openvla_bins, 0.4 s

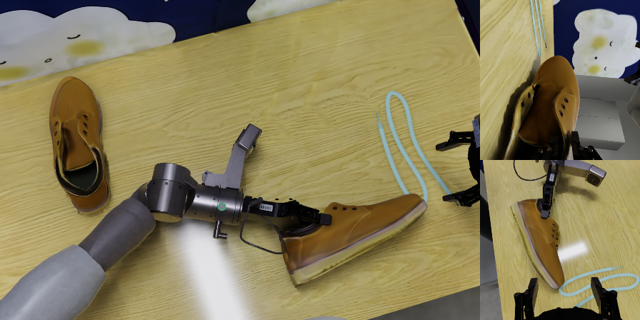R 307 17 877, -61 25 75, -3 -95 29, 70. L 138 103 991, 98 17 6, 12 -36 -93, 17. Camera 1051, 0 -30 -95

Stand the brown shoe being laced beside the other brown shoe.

128 128 128 128 128 128 254 135 117 96 144 110 120 0
